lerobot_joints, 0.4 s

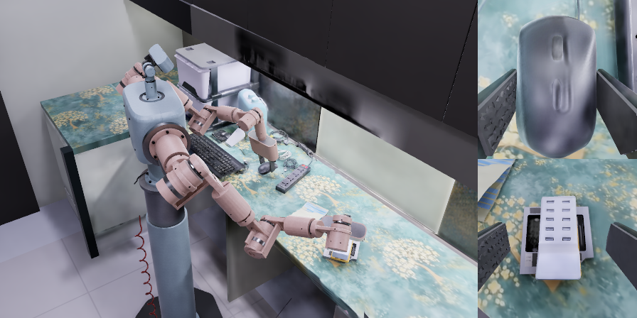R joints -57 76 143 -83 25 117 -87, 561 -483 125, 45 46 -77, 73 -69 1, 81. L joints -134 -110 152 -68 -16 103 -85, 518 88 73, 23 8 -97, 36 -93 1, 57. Camera -258 -1453 1292, 31 76 -56, 93 -38 0
{"right_j1.pos": -57.4, "right_j2.pos": 76.2, "right_j3.pos": 142.8, "right_j4.pos": -83.2, "right_j5.pos": 24.8, "right_j6.pos": 117.2, "right_j7.pos": -87.0, "right_grip.pos": 99, "left_j1.pos": -133.9, "left_j2.pos": -109.5, "left_j3.pos": 152.0, "left_j4.pos": -67.6, "left_j5.pos": -16.4, "left_j6.pos": 102.7, "left_j7.pos": -85.5, "left_grip.pos": 69}

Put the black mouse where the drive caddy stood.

{"right_j1.pos": -57.6, "right_j2.pos": 76.3, "right_j3.pos": 142.9, "right_j4.pos": -82.9, "right_j5.pos": 24.9, "right_j6.pos": 117.2, "right_j7.pos": -87.0, "right_grip.pos": 100, "left_j1.pos": -133.5, "left_j2.pos": -109.3, "left_j3.pos": 152.2, "left_j4.pos": -68.5, "left_j5.pos": -16.6, "left_j6.pos": 102.8, "left_j7.pos": -83.5, "left_grip.pos": 56}
